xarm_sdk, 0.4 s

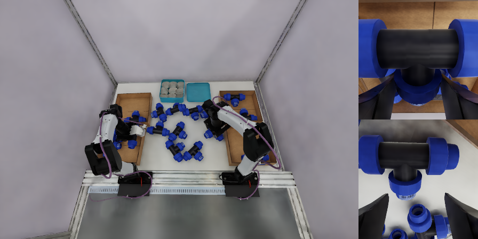R 263 -164 84, 10 -22 -97, -82 -57 5, 76. L 229 365 102, -1 -17 -99, -100 6 0, 55. Camera -159 -4 981, 49 5 -87, 1 -100 -5
right.set_servo_cartesian([263.2, -163.8, 83.9, 177.3, -13.3, -54.4])
right.set_gripper_position(746)
left.set_servo_cartesian([229.2, 365.3, 101.8, -179.7, -9.7, -93.4])
left.set_gripper_position(543)

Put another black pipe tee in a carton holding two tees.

right.set_servo_cartesian([268.4, -145.1, 87.1, 179.3, -9.7, -57.4])
right.set_gripper_position(751)
left.set_servo_cartesian([229.4, 371.1, 101.9, -179.9, -9.8, -93.0])
left.set_gripper_position(141)
